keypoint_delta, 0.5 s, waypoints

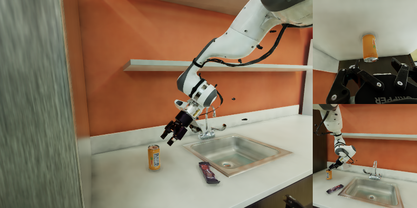R 30 275 683, -68 70 -22, 29 -2 -96, 84. Camera 398, 0 14 99, 100 3 0

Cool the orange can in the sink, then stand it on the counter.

R494506513495493497490495505
